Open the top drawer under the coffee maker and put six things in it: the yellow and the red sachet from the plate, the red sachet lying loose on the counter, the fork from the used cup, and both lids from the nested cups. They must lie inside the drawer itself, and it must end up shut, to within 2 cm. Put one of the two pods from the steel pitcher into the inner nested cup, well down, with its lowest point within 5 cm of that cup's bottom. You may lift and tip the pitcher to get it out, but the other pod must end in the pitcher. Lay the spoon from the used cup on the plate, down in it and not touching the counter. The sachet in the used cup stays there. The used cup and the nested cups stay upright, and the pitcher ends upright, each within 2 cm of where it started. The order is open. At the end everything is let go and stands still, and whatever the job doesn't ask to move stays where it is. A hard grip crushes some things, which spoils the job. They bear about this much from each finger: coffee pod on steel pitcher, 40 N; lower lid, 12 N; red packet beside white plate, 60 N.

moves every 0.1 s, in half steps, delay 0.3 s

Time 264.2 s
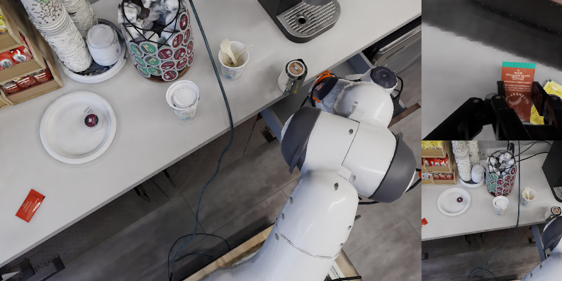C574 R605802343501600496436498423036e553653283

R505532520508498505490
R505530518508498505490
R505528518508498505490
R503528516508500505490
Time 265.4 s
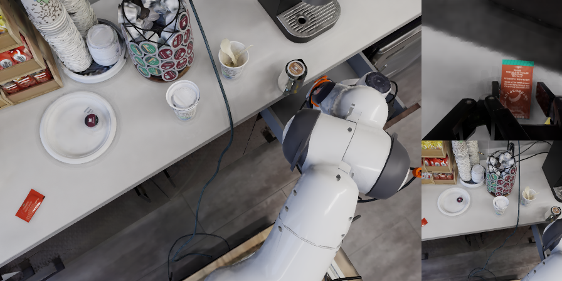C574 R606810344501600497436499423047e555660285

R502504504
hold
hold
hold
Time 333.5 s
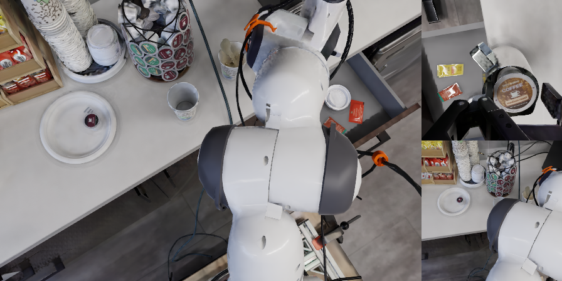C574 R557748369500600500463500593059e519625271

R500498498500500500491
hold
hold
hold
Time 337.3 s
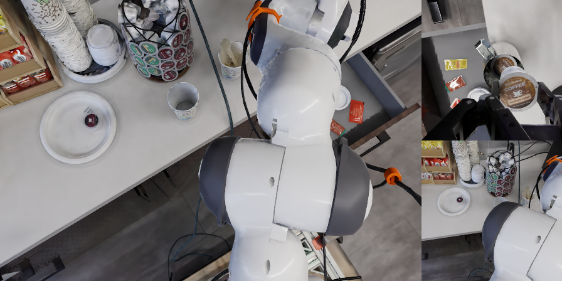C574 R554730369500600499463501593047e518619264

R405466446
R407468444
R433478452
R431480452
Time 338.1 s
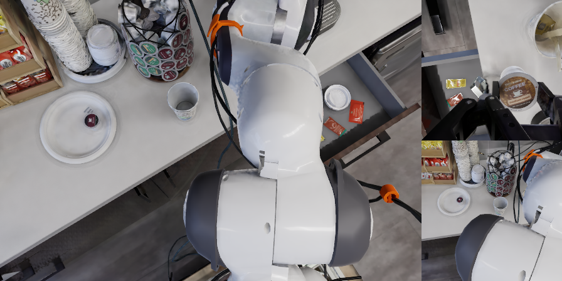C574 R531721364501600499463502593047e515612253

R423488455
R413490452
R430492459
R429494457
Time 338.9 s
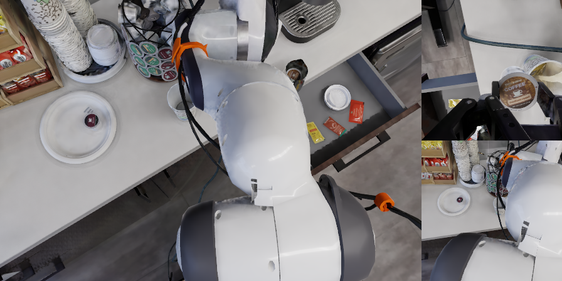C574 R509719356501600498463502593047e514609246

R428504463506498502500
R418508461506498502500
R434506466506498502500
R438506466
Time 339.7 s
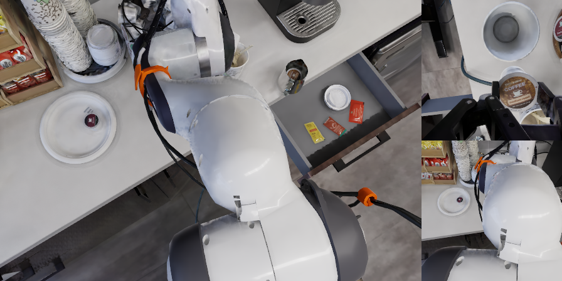C574 R487721349501600498463503593047e511608243

R471502478
R477502481
R481502483
R481504483
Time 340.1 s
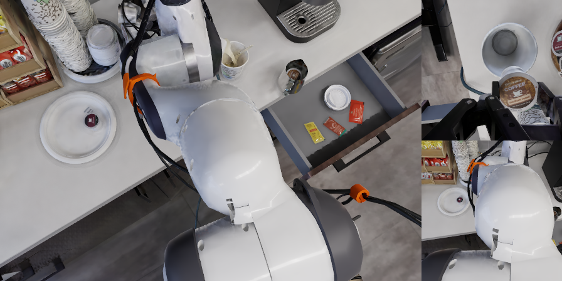C574 R481722347501600498463502593047e510608242

R479504483
R477504483
R479504483
R485502485
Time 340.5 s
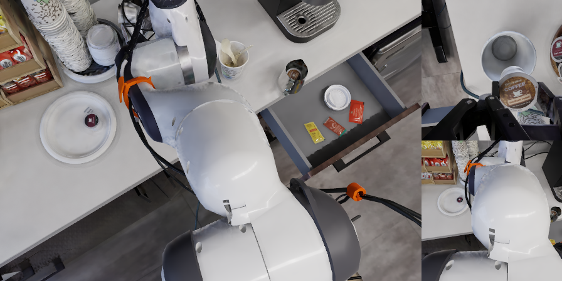C574 R479723346501600498463502593047e509608242

R491502487
R497502490
R497502490
R497502490
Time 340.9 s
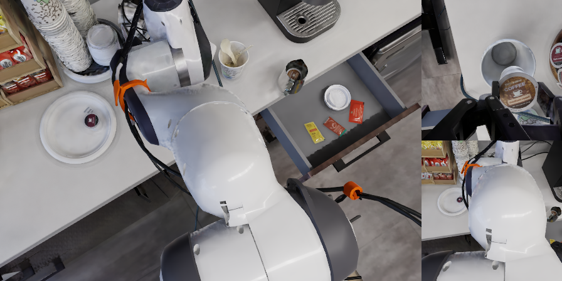C574 R476723345501600498463502593047e509608242

R499500488
R499496490
R500494494
R500496498
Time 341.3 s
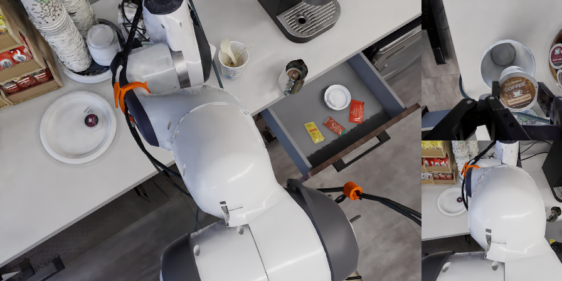C574 R476724345501600499463501593047e509608241

R502498500
hold
R502502502
R502502504
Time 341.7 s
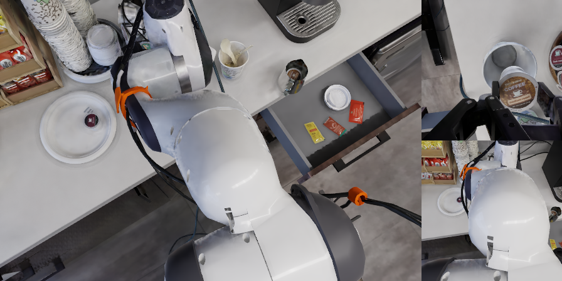C574 R476723343500600500462500593047e510607240

R500502504
R500502504
R500502504
R500502504
R500502504
R496528500
R494552496
R494578496
R496596496
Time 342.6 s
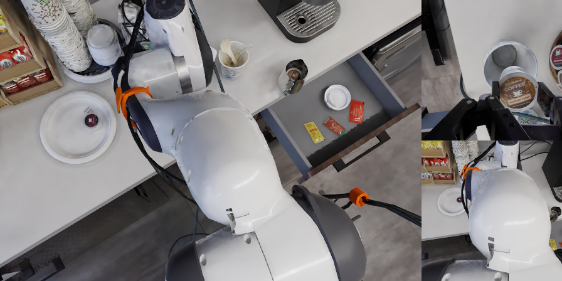C574 R476723343500600500463500593047e510607241

R498592498
R496582498
R496552500
R494526500
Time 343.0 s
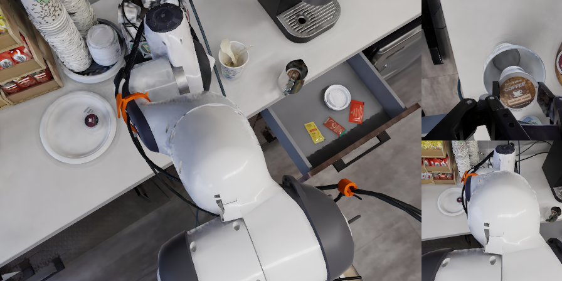C574 R476735343502600501462500593047e507609244

R494508502498500506506
R494498500500500506506
R494498502500500506505
R494498500
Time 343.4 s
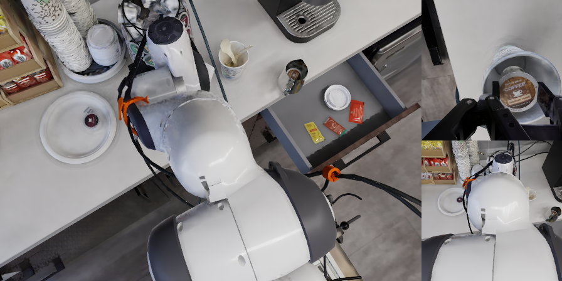C574 R476742343502600500463501593047e505611247

R496498500
hold
hold
hold
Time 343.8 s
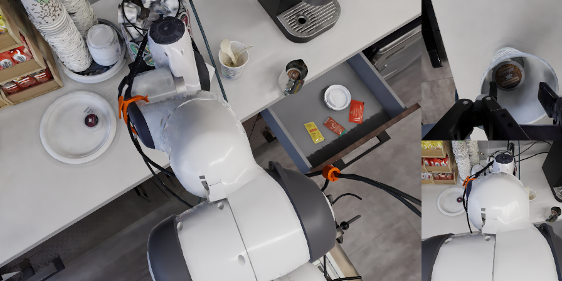C574 R476741343500600500464500593052e505611248

hold
hold
hold
hold
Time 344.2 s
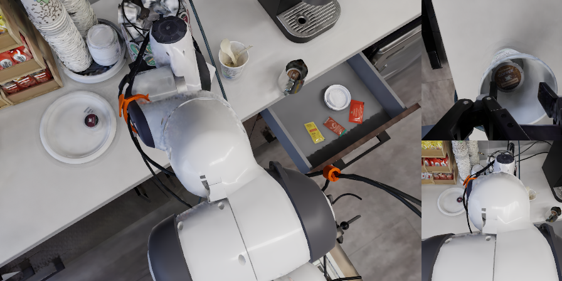C574 R476741343500600500463500593052e505611247

R500478500
R500456500
R500434498
R502420496
R506436494
R508460493496500494500
R512484493497500492500
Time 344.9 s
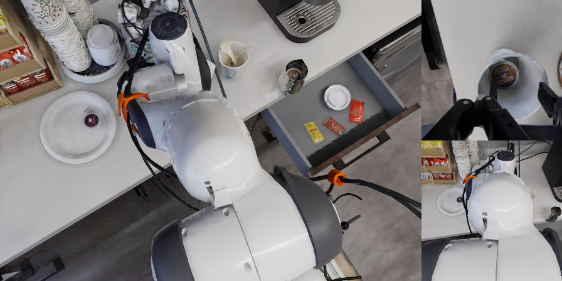C574 R474735344498600501463498593052e507610245

R514500495497502492500
R512504497497502492500
R512504497497502492500
R510502499498502494500
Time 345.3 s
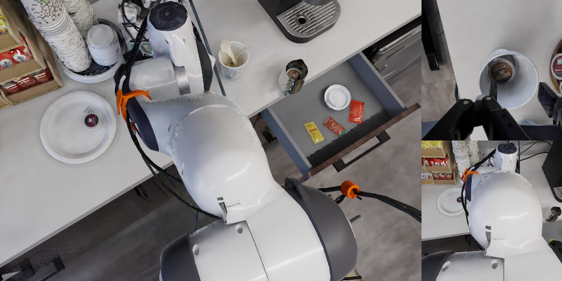C574 R474729343497600501462498592052e509608242

R506502502
R502500504
hold
R498502504
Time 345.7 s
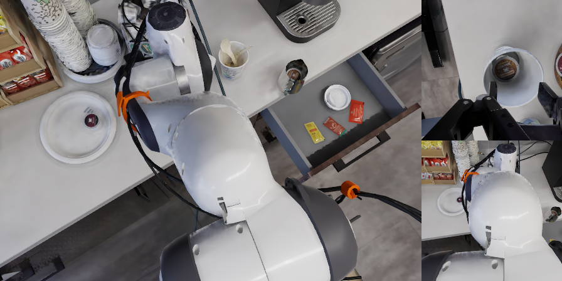C574 R476730342499600500462500592052e509608242

R496502502
R498502502
R498502500
hold
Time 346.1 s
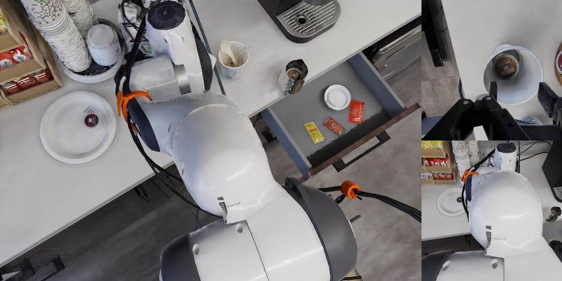C574 R476730343500600500463500593052e509608242

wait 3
R504486504500494500500
R507472510500488500500
R517470521502472500500
R524472528502458502500
R532480532504450502500
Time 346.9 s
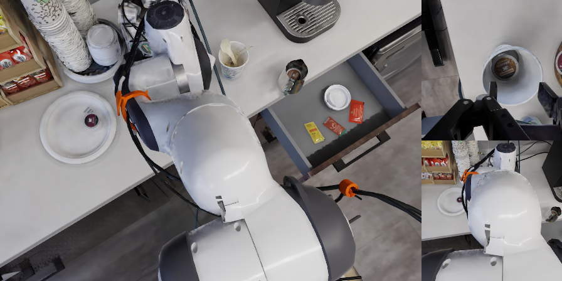C574 R476729343501600500462500592052e509608243

R536486534502446502500
R536490536502442502500
R534494538502442502500
R532496540502442502500
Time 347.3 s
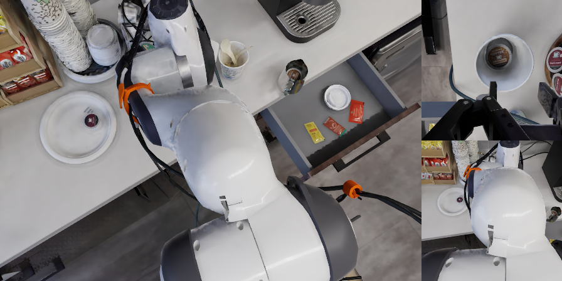C574 R479725348500600502444498583052e509608243

R530498540502442502500
R525498542502442504500
R523498542502442504500
R521498541504442504500
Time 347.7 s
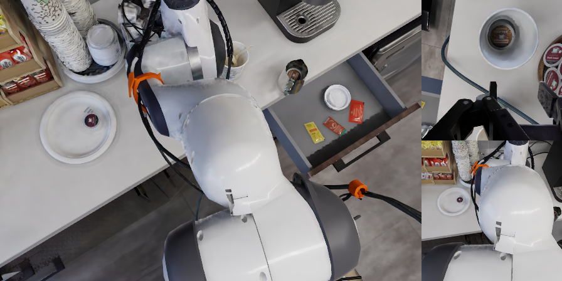C574 R485724354501600504424498565052e510609245

R521496541504442504500
R519496541504440506500
R519496543504440506500
R519498545504442506500
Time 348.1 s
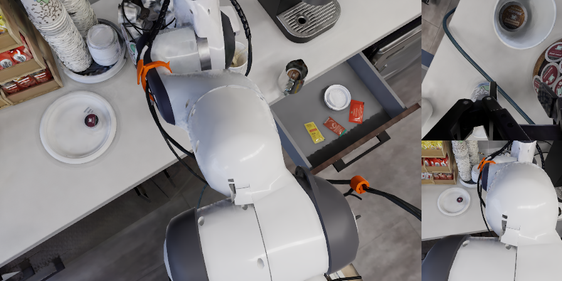C574 R490723359500600506409498541052e510610248

R521498545504442504500
R519498545504442504500
R519498543504442504500
R519498543504442504500
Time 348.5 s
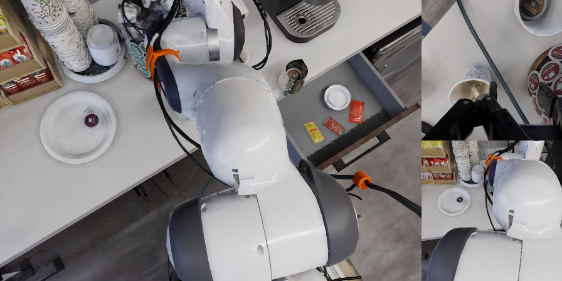C574 R495722365499600507401498515052e511611251

R521496543504442504500
R521496545504442504500
R521496545504440504500
R521496545504440504500
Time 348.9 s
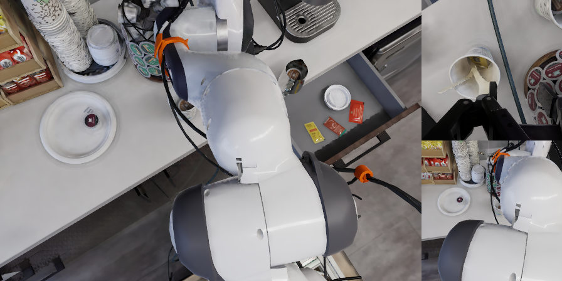C574 R499722371497600509401499487052e512613254

R521496547504442504500
R519500545506444504500
R515502543506450506500
R510504535504458506500
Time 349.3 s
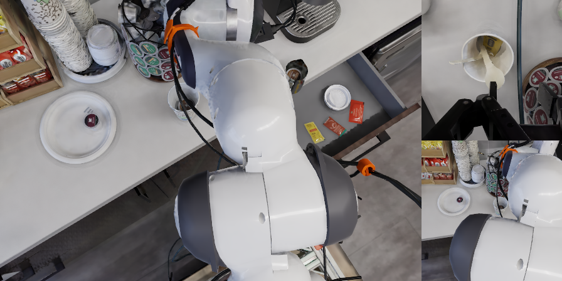C574 R504721376496599509408500460052e513615258

R502510528504470506500
R497514522502478506500
R493516518502482506500
R493518516502484506500
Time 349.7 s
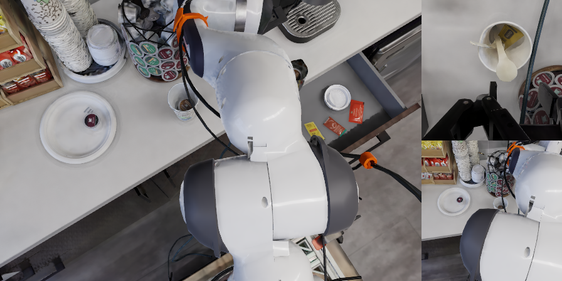C574 R507721381495599510418501443052e514617261

R495518516504486506500
R495514516504488506500
R495508516503492508500
R495504516503494508500
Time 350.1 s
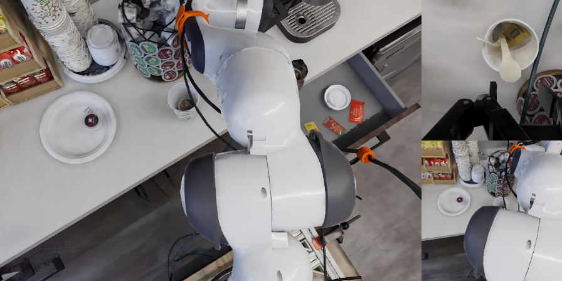C574 R507724382494599509422501438052e514619263

R495500516505494508500
R495500514506494506500
R493500512504494506500
R493500512504494506500
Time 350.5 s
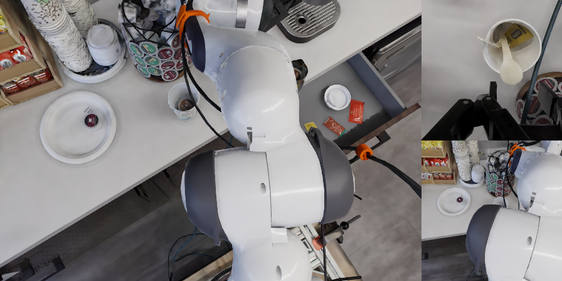C574 R508725382494599509422501437052e514619264

R495500510504496506500
R497500508
R500500504
hold
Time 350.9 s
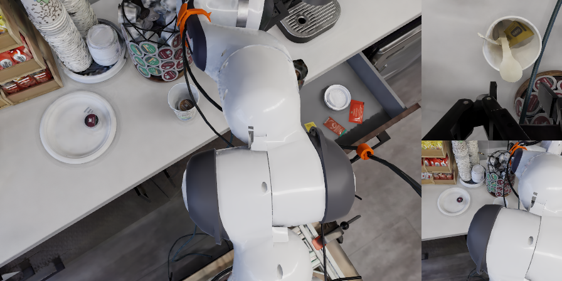C574 R507725383492599509424500435052e514620264

hold
hold
hold
hold
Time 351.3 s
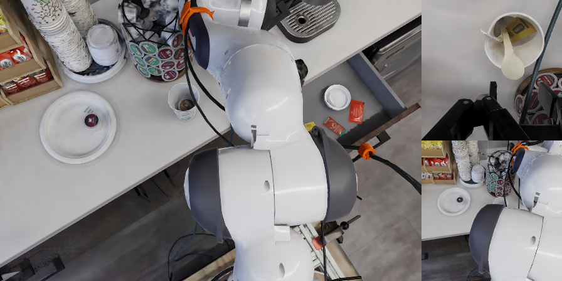C574 R507725384491599510424499435052e515620265

hold
R496524500500494500500
R492542499500490500500
R492546499500490500500
R494550500500492500500
R496546500
R498538500
R498532498
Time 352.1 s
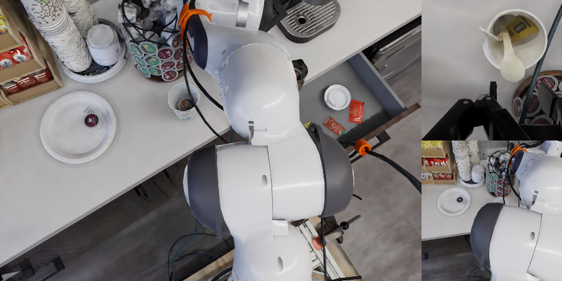C574 R506730385490599510427500432052e514622267

R498526498
R498522496
R498520496
R500520496
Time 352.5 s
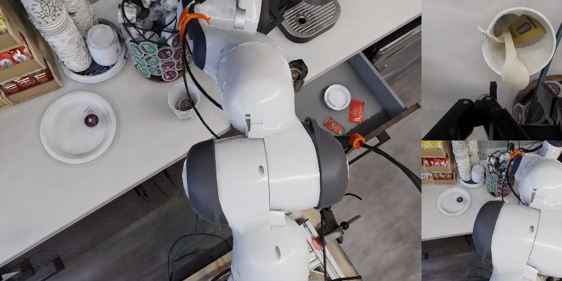C574 R505736385490599510428500431052e514624269

R500516496
R500514496
R500510496
R500506496
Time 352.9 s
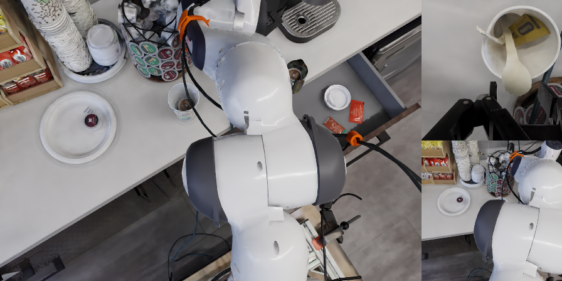C574 R505739385490599510428500431052e514625270

R500502496500498500479
R500502494500498500479
R500500494500498500483
R500500494500500500493
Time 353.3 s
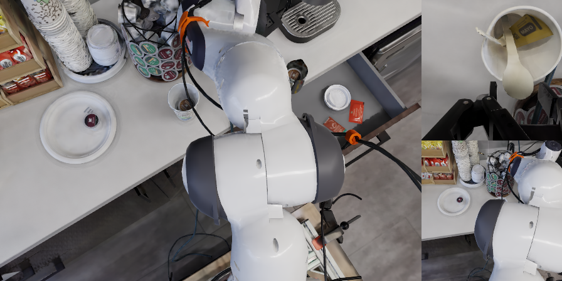C574 R505740385490599510428500431049e514625271

R500500494
R500500494
R500500494
R500500494
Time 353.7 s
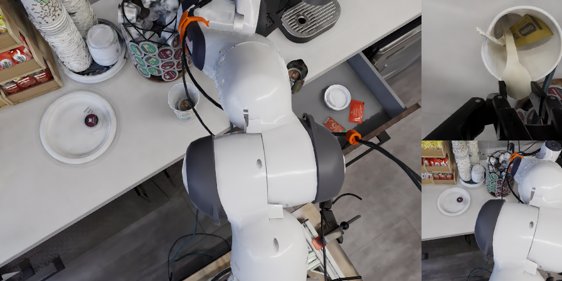C574 R505740385490599510428500431033e514625271

R500500494
R500500494
R500500494
R500500496
R500500496
R500500496
R500500496
hold
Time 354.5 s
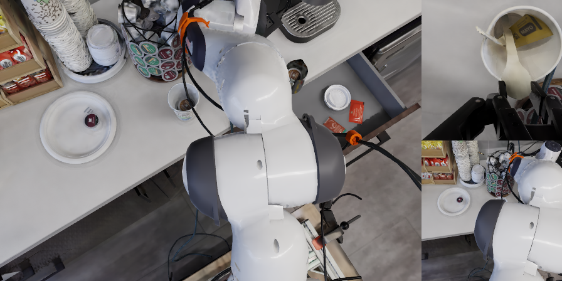C574 R505740385490599510428500431033e514625270

R494478506
R487456513
R485416517
R485380523
R489354521
R495342518
R501364512
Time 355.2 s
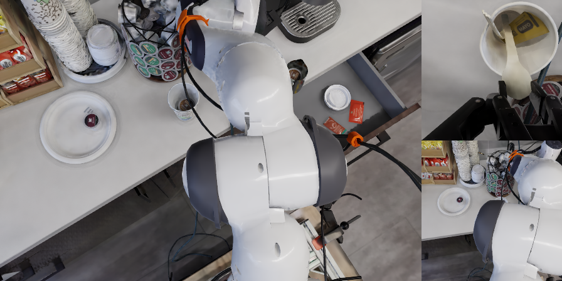C574 R503733386489599510429499430033e514623268

R505388510498504494500
R507432510498504494500
R509466513498504494500
R509488513498506494500
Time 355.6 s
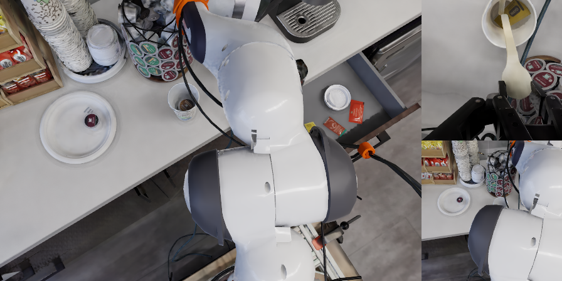C574 R501712386487599510430498429033e515619264

R511494513498506494500
R511494513498506494500
R509494513498506494500
R507494514498504494500
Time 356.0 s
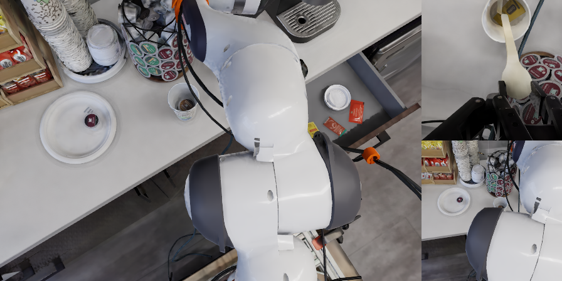C574 R501709386487599510430498429033e515618262

R501496514
R497500512
R497502508
R500502504
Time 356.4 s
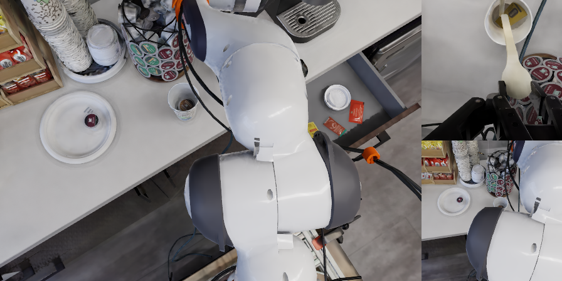C574 R503708387490599510428500430033e515618263

hold
hold
hold
hold
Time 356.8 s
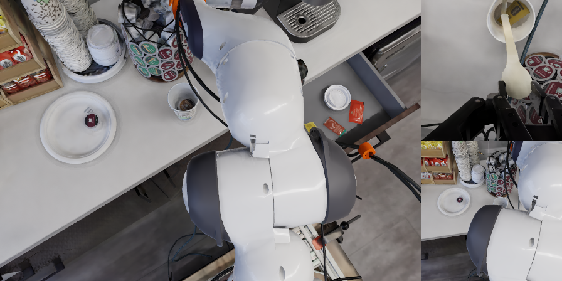C574 R502708388491599510428500431033e514619264

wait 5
R489488485502494500500
R478478475504488498500
R459476453508476495500
R444480432510468493500
R444486428512468493500
R443492422512464493500
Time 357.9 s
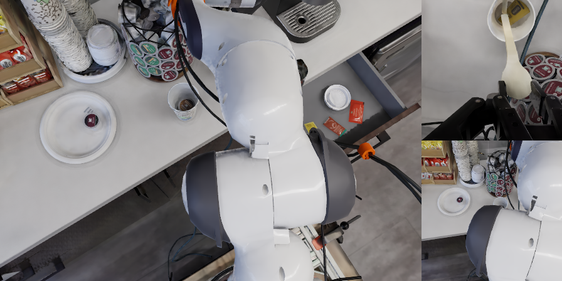C574 R500706387492599510430502428033e514618262

R443494418515462491500
R449496423515464491500
R445496420515462491500
R443496418517460491500
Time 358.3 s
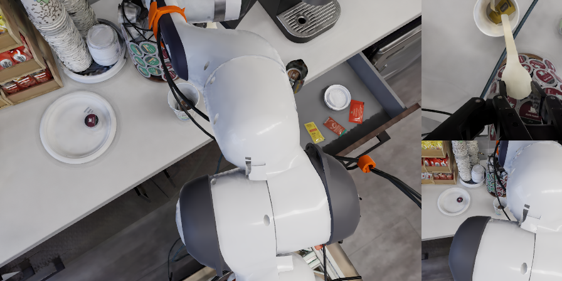C574 R491704378495599513442508419033e513613254

R449496425514464493500
R447498422514462493500
R443500422515460491500
R450500431515464491500
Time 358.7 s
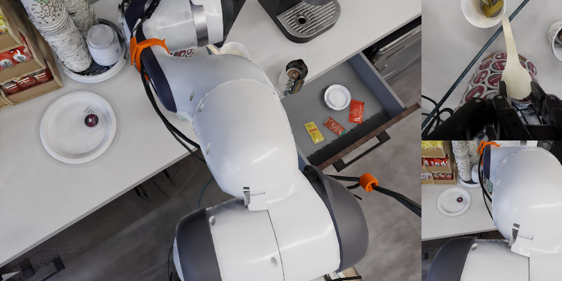C574 R482703369498598518458515411033e513609245

R444504428515462491500
R440506428515460491500
R448506437515464491500
R444508436515462489500
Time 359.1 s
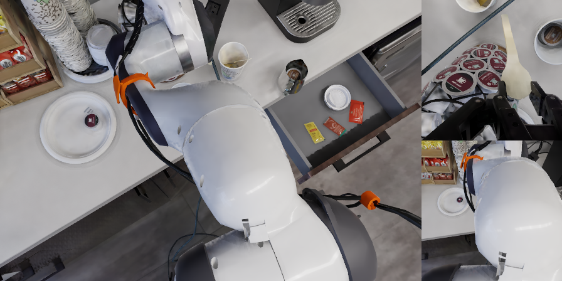C574 R473703360499597523474522406033e513606238

R440510436515460489500
R447510445513464491500
R441514444513462489500
R439516444513460487500
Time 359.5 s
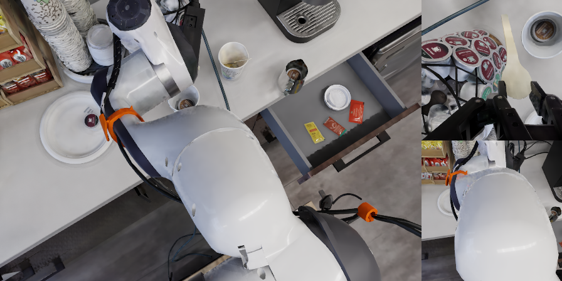C574 R464704351501596528492528404033e513604232

R447516451511464489500
R441520450511462489500
R437522450513462489500
R445520456511466491500
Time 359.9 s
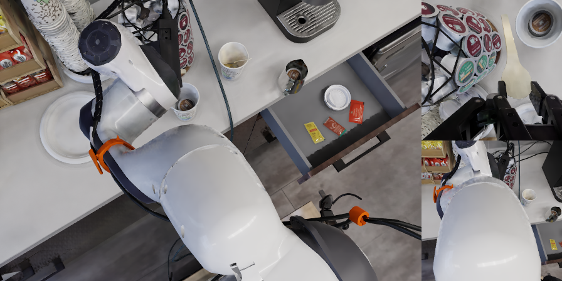C574 R454707344503594533511532406033e513604229

R437526454511466489500
R433530456511464487500
R436530462511468489500
R430538461509468489500
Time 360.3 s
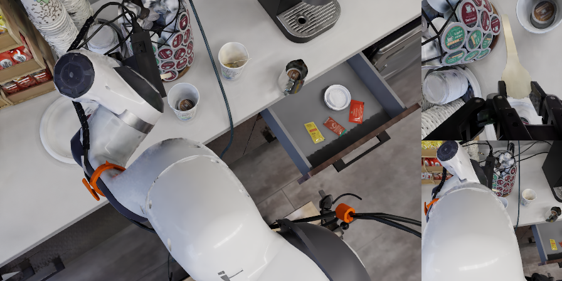C574 R446710338504593538529535411033e511604228

R424546463509468489500
R430544469507472490500
R424548469507470490500
R418550473507468488500
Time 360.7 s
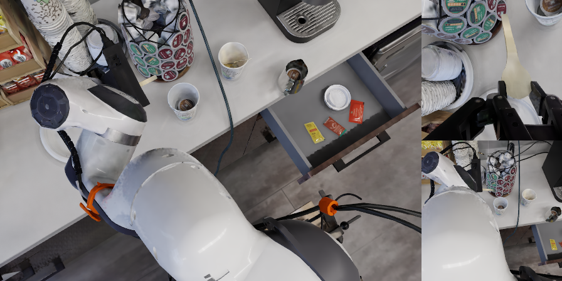C574 R437713332506590543547536419033e509604229

R421546477507470488500
R415552479507470488500
R413556478507470486500
R419554481507474486500
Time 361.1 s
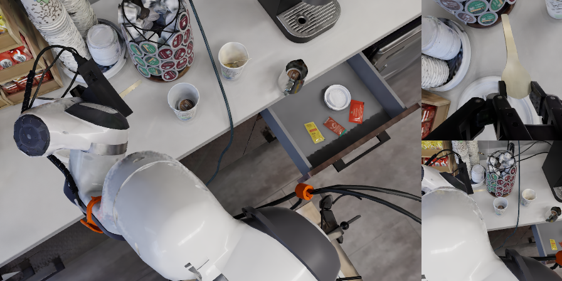C574 R428719327506587548562534430033e505606233

R417556481507472484500
R413558478507472482500
R419554481505474484500
R415558479505472484500
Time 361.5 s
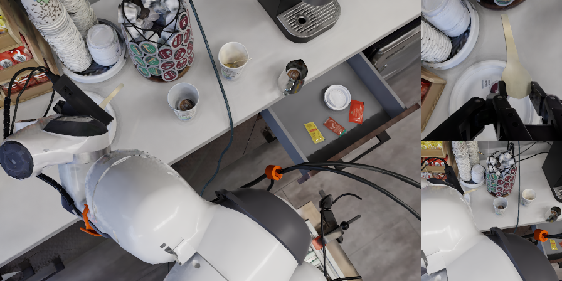C574 R418726324506585553575531442033e499609238

R413560478507470482500
R419556481507472484500
R419562477505472482500
R417566477505472482500
